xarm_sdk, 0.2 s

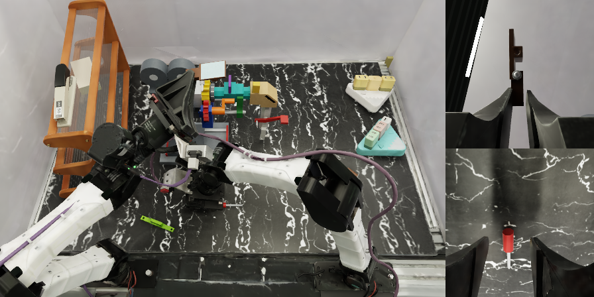R 195 66 41, 1 31 -95, 100 4 3, 47. L 275 81 438, 52 -78 36, 28 -24 -93, 13. Camera -172 -4 921, 52 4 -85, 2 -100 -4
right.set_servo_cartesian([195.0, 65.5, 41.2, 178.5, -18.0, 92.9])
right.set_gripper_position(460)
left.set_servo_cartesian([275.3, 81.3, 437.8, -68.7, 5.4, -144.3])
left.set_gripper_position(124)

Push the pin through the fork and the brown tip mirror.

right.set_servo_cartesian([190.5, 56.5, 22.9, 179.9, -16.0, 92.5])
left.set_servo_cartesian([275.4, 81.4, 437.8, -68.7, 5.5, -144.2])
left.set_gripper_position(0)
